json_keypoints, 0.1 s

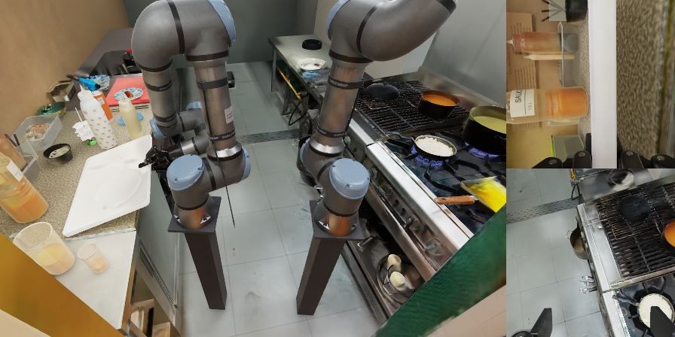R 378 -474 698, 48 2 -88, -1 -100 -3, 88. L 133 467 79, -30 92 -26, 8 -25 -96, 19. Camera -564 3 728, 74 5 -67, 6 -100 -1
{"right": {"points": [320.7, -476.5, 803.5, 378.6, -420.0, 699.9, 378.0, -527.4, 696.7]}, "left": {"points": [169.3, 357.0, 110.5, 134.7, 462.0, 59.9, 131.5, 471.9, 97.9]}}

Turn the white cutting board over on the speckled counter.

{"right": {"points": [320.7, -476.4, 803.6, 378.6, -419.9, 699.9, 378.0, -527.5, 696.7]}, "left": {"points": [166.7, 366.4, 139.5, 132.7, 470.8, 90.0, 130.5, 477.1, 108.8]}}
